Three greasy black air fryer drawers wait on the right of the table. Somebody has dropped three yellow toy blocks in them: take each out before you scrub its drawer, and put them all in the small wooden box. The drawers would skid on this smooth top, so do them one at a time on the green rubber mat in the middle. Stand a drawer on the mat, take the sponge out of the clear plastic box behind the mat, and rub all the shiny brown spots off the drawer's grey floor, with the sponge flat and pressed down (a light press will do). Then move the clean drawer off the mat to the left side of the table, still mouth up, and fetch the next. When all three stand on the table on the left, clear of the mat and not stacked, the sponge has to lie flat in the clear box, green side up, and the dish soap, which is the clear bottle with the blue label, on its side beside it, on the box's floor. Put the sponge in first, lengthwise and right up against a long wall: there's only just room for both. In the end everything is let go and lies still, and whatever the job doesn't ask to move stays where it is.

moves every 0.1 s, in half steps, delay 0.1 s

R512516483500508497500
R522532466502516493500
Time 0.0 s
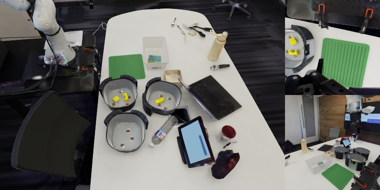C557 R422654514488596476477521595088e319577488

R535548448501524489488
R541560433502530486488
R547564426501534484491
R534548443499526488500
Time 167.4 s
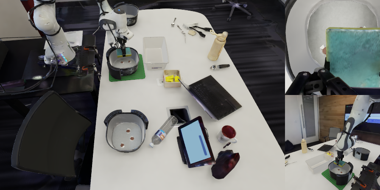C557 R464743507498600499482501598071e404582502

R501472494502494496490
R506472495502494496490
R512472496504494495490
R515472496504494495490
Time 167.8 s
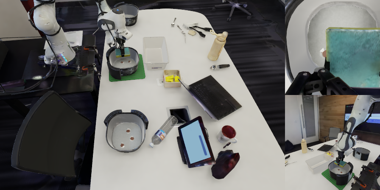C557 R462742507498600499481501598071e403581502

R515472496502494496490
R515472496502494496490
R510476497502496496490
R506482498
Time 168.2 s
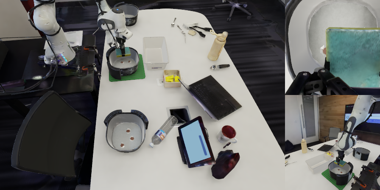C557 R463741507500600500480500598071e402580501

R499492498
R496498501
R496502501
R497504502
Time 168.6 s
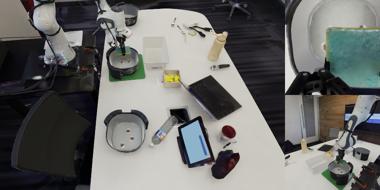C557 R464738506501600500479500598071e401579500

R498504501
hold
hold
hold
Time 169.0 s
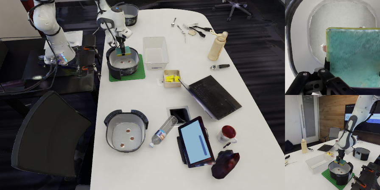C557 R463739506500600500479500598071e401580500

hold
R503502500
R503502500
R504532502
R504562502
R505590504
R510586503
R514596505
R519600508502502499490
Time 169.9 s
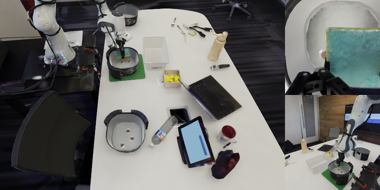C557 R461749507499600500478500598071e409586501

R520606513
R520588510
R520592510
R519596511503502498490
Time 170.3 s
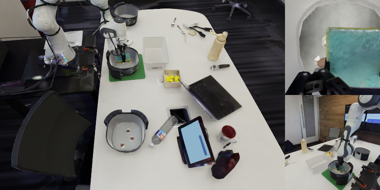C557 R462759508497600500478499598071e418594502

R520604513
R517590509
R516578505
R514566502
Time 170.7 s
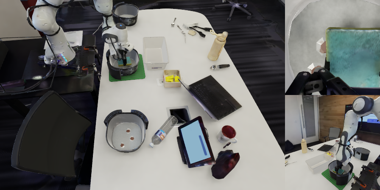C557 R462772510497600501478498598071e426604503

R514544502
R513530500
R509528495
R508534491
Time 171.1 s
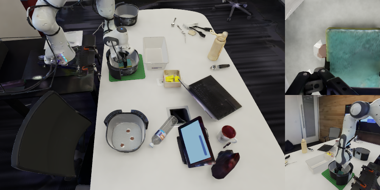C557 R463776510497600501478498598071e429609503

R501534472
R496532452
R489532433
R481532416
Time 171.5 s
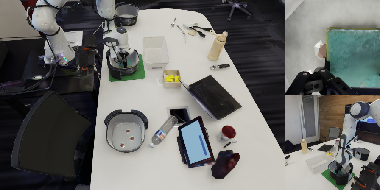C557 R463777509497600502478497598071e429609501

R472532405
R465532398
R465532416
R465532431
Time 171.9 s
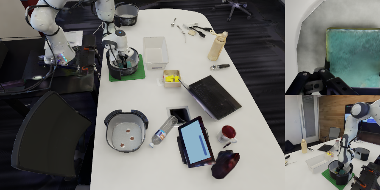C557 R463777501500600503478497598071e430609495

R475520474
R485506509
R496508544494500502490
R505510569488500501490
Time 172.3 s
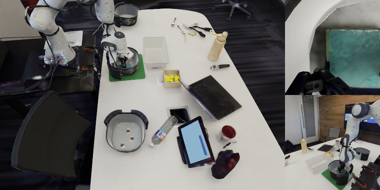C557 R463777498500600503479497598071e430609493

R506510566488502501490
R502520552491502502490
R500532526493504500490
R490532513496506501490
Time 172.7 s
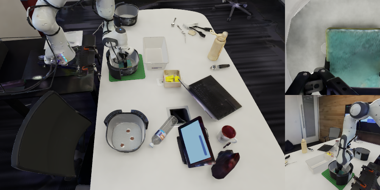C557 R463777508499600500476500597071e429609503

R480532520496506501490
R473530534496506501490
R465530547497506500490
R458530557
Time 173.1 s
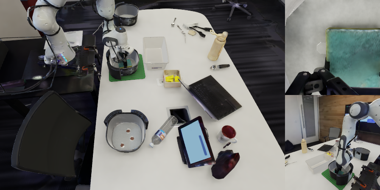C557 R463777509499600499477501597071e429609505

R452530565
R452530555
R456530541
R461530528
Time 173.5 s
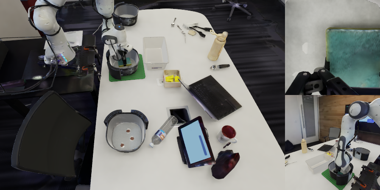C557 R461777515500600499477501597071e428609509

R467530516
R480516493
R490504475
R503506452502504506490
R513508432506504508490
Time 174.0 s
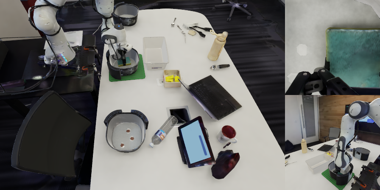C557 R461777516500600499478501597071e428609509

R516520432506502508490
R516534442504502505490
R521534456
R526534465
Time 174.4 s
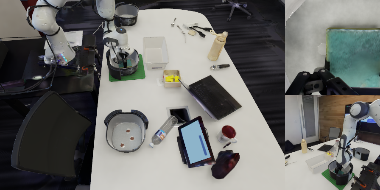C557 R463777508498600502480498598071e429609501

R533532462
R543532451
R553532444
R557532436
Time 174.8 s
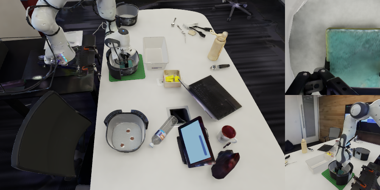C557 R467777505496600502480497598071e430610498

R544534446
R527534459
R496520488
R473504511
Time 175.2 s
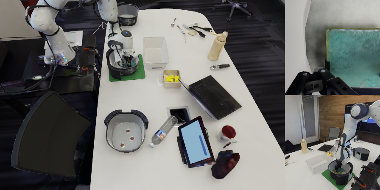C557 R472777501497600503480497598071e430610496

R450506526493496500490
R425508540490498500490
R432522540490498500490
R446534532493502500490
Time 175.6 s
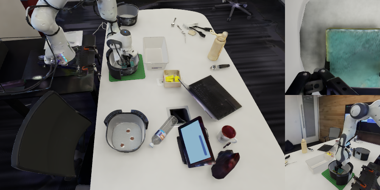C557 R469777504497600501478498597071e430610498

R469532529494504502490
R487532533497506502490
R497532542497506502490
R508532552497504502490
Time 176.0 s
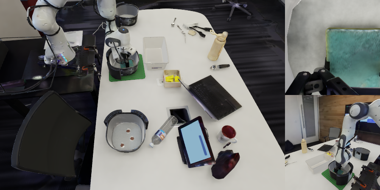C557 R467777507498600499477500597071e429610503

R517532558
R522532558
R517532542498506501490
R510532525497506500490
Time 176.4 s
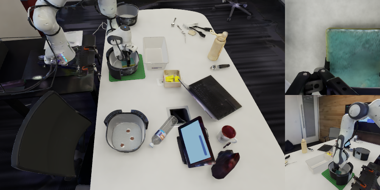C557 R469777514497600499476500597071e429610507

R490492493497506500490
R474450470
R466404456
R460362448500504497490
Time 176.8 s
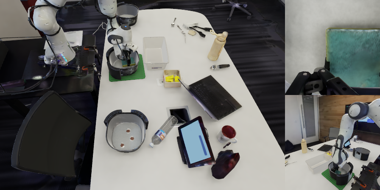C557 R469776514497600499477500597071e427608508

R474336467502504496490
R486324488504502495490
R510328520
R526338543
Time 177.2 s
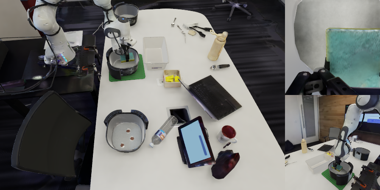C557 R469756511499600500480500598071e417594504

R518386537
R506434524
R495476506
R491500495
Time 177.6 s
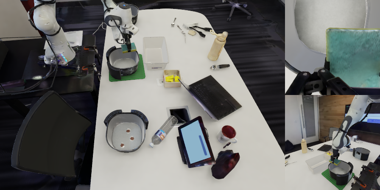C557 R474739517500600501478499597071e405583503

R490506493
R492504496
hold
hold
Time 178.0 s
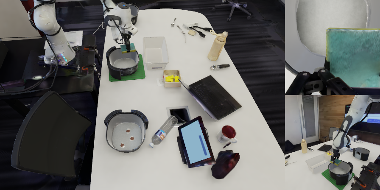C557 R472739515499600500479500598071e405582503

R504500502
R506500501
R504500499
R504500499
R506500501
R506500501
R503500500
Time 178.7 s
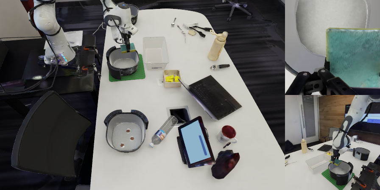C557 R472739516499600500479500598071e405582504

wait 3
R525502503
R550502507500504500490
R580504512500506500490
R597508511501508502490
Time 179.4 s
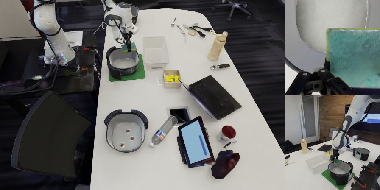C557 R475738516501600500480500598071e406583504

R604512511500510503490
R579514507499508506490
R580516509499508506490
R583516512500510507490
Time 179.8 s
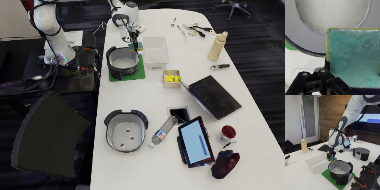C557 R488738518503600500483500599071e411587505

R594514514500510507490
R577514511499508506490
R581516510501508504490
R584516511501510504490
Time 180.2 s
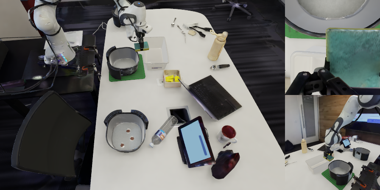C557 R500739519503600500487501599071e416592507

R594516514500510507490
R577514511500508507490
R580524512502508506490
R582534515502510506490
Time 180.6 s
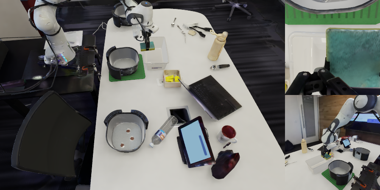C557 R513739521503600499491501600071e422600508

R589542514502510506490
R578566516502508506490
R564588514502506506490
R548604513502506506490
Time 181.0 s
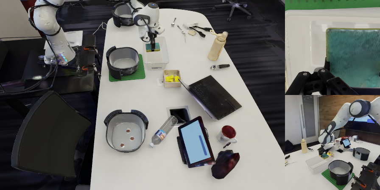C557 R522744521503600499494501600071e427608509

R531614511504506505490
R521614511504504505490
R517612512505504504490
R515584513507504502490
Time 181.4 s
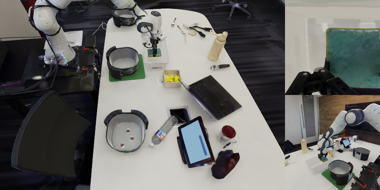C557 R525759521501600497495503600071e433620510

R515584516506504501490
R515586516507504500490
R512576516507504500490
R511576514508504501490
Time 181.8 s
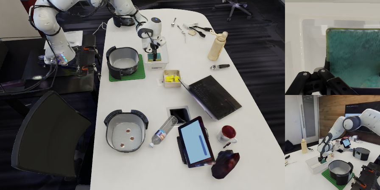C557 R526772521501600497495503600071e436631510

R511574514508504501490
R511554514508504501490
R511536514507504500490
R509520515507504500490
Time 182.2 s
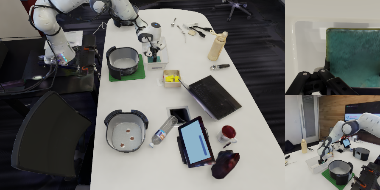C557 R526779521500600497495503600071e437637510

R509510515507504500490
R507508515506504501490
R504508515507504502490
R501510512507502502517
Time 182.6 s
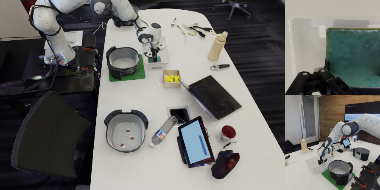C557 R527780522501600498495502600071e437639510

R499508506504502502517
R497506502502500503517
R497504502501498502512
R497500502
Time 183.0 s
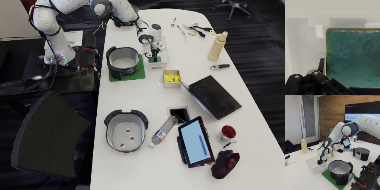C557 R527781523501600500497500600086e438640509

R496496501
R497496500
R496496498
R498496497
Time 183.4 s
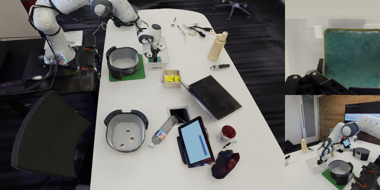C557 R527781523501600500496500600088e438641509

R498496497
R498496497
R499496498
R499472498
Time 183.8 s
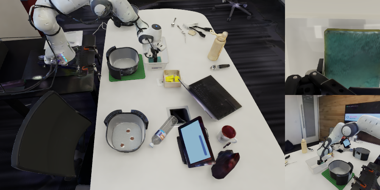C557 R527781523501600500496500600088e437640509

R499448498
R496418498
R492396496
R485370494
R478354491
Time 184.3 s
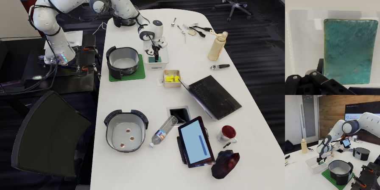C557 R530772524501600501496499600088e437634509

R464344492
R452342494
R425372497494498502493
R403404502491496502493
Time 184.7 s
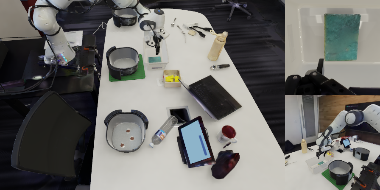C557 R530750524501600502496498600087e432618508

R390434504488494501494
R381462503487494500494
R383478502488494497493
R383486502486496495495
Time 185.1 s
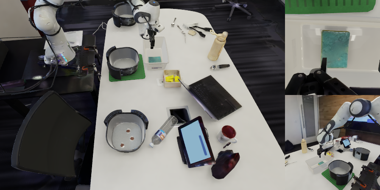C557 R517740527498600501492499600076e425605510

R412490497488500494500
R415488498488500491493
R414486500488500491493
R404486503488498491495
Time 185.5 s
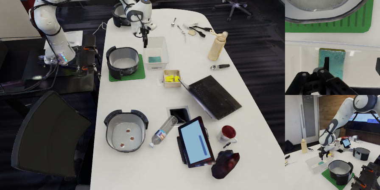C557 R504740529498600497489503599069e419598512

R423486501491500492500
R420484504491500492493
R417484504491498492493
R406484506490498490493
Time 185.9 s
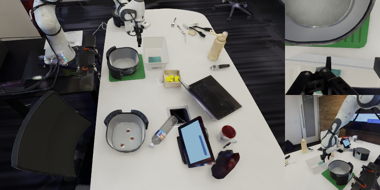C557 R492740531498600494487506599063e414593514

R425486505493498490500
R422486507493498490494
R419484507494498492493
R411486508493498490493
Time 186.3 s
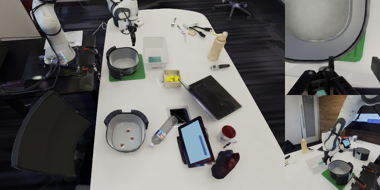C557 R481740533499600490484509598057e408588516

R429486507494500492500
R429486509495500491493
R435488507495500491493
R438490508495498491495
